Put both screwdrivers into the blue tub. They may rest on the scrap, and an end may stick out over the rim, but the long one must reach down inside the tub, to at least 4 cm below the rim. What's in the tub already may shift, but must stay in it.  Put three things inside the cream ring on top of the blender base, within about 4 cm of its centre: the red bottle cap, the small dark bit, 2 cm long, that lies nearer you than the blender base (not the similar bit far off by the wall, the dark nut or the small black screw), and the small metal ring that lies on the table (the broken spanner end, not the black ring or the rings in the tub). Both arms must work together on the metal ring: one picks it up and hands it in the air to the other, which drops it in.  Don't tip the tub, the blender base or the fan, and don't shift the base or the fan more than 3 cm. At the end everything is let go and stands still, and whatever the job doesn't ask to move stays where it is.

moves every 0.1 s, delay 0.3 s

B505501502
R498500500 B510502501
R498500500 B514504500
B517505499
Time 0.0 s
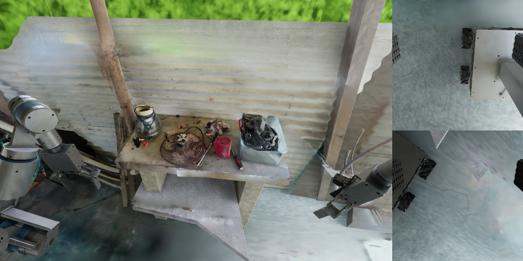C539 R606636319498598520581490557093e645610280 L398645339499600501600501504093e381613294 E500539

B518505499
B519505500
B519505500
B519505500
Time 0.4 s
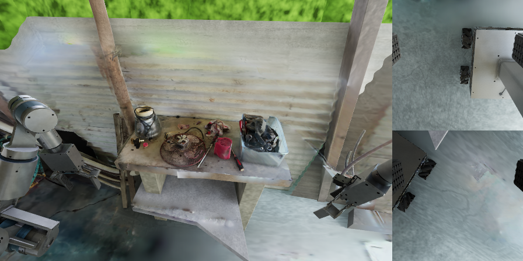C540 R607639319498598520582490557093e646613280 L399648340499600501600501503093e382617295 E500539

B519506499
B519506499
B519506499
B519505500
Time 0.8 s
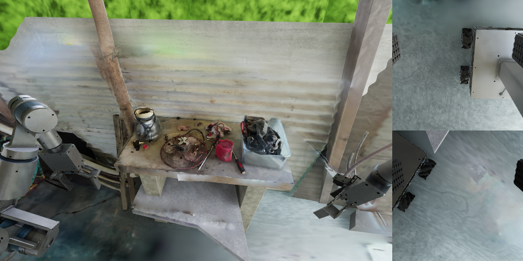C539 R604636321498598520581490558093e644610282 L396645339499600501600501504093e380613294 E500539

B518505500
B518505500
B518505499
B519505499
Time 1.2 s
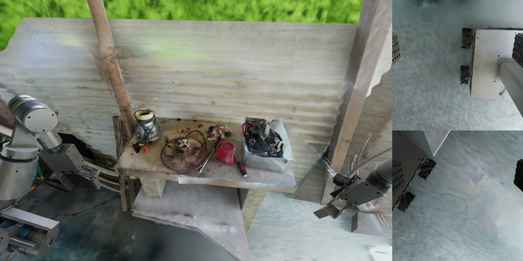C539 R604637321498598520581490557093e643611282 L395646341499600501600501504093e379615296 E500539

B519505500
B519506499
B519506499
B519506499
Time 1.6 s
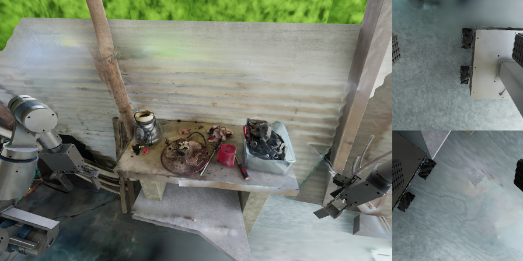C539 R605636320498598520582490557093e644610281 L397645342499600501600501503093e380614296 E500539

B519505499
B518505500
B518505500
B518505499
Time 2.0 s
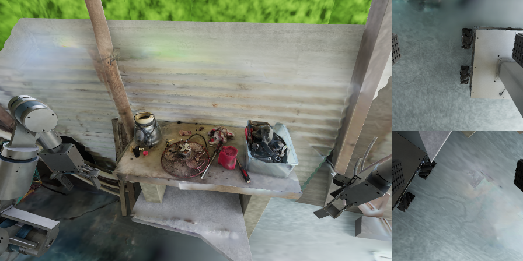C539 R602638321498598520581490557093e641612282 L394647341499600501600501504093e378616295 E500539

B519505499
B519505499
B519506499
B519506499
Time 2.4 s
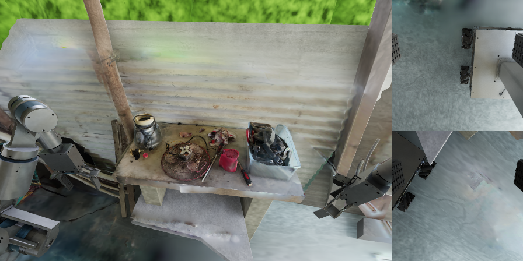C539 R603636315498598520582490556093e642610275 L396645339499600501600501502093e378614294 E500539

B519506500
B519505500
B519505499
B518505499
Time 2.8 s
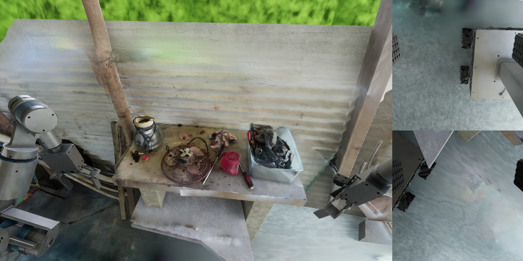C540 R603637318498598520582490557093e642611279 L395646339499600501600501503093e378615294 E500539

B518505499
B518506500
B518506500
B519506499
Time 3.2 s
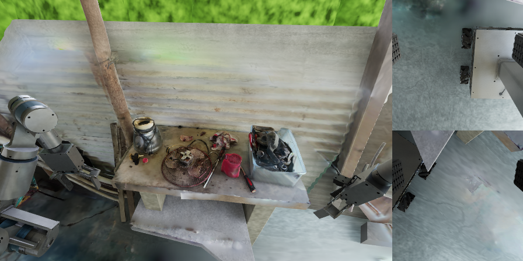C539 R605638320498598520582490557093e644612281 L397646341499600501600501503093e381615296 E500539

B519505499
B519505499
B519505499
B519505499
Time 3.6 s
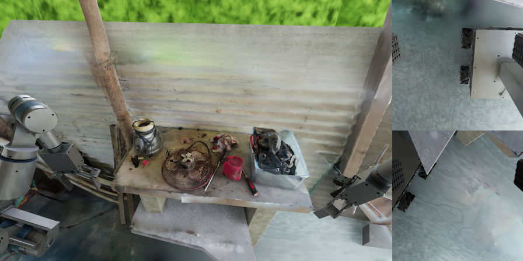C538 R605636323498598520581490558093e644610284 L396645340499600501600501505093e381614295 E500539

B519506500
B519506500
B518506499
B518505499
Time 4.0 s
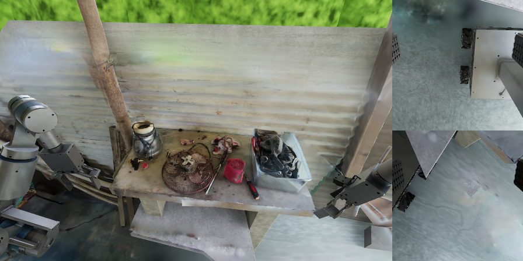C539 R605637321498598520582490557093e644611282 L397646342499600501600501503093e381615296 E500539

B518505500
B518505499
B519505499
B519505499
